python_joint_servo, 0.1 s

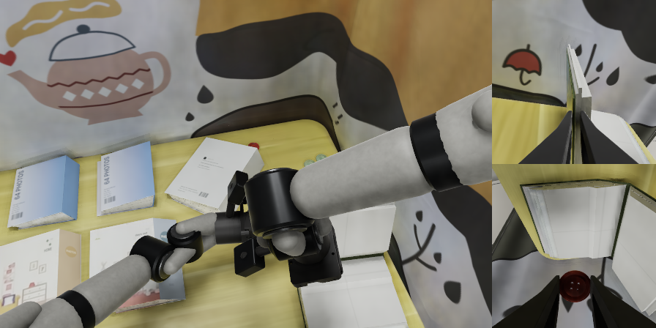R joints -111 26 -104 -115 74 71 -22, 277 -107 187, -4 -34 -94, 99 -15 1, 26. L joints -39 31 -68 -82 60 -14 -58, 395 -97 132, -16 -99 4, -94 16 30, 7. Camera 31 66 791, 61 -13 -78, -21 -98 0
right.servo_j([-1.945, 0.460, -1.817, -2.003, 1.290, 1.236, -0.381])
right.gripper.move(0.026)
left.servo_j([-0.681, 0.533, -1.194, -1.429, 1.054, -0.251, -1.012])
left.gripper.move(0.007)

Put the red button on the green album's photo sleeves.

right.servo_j([-1.857, 0.432, -1.871, -1.983, 1.371, 1.194, -0.205])
right.gripper.move(0.021)
left.gripper.move(0.002)
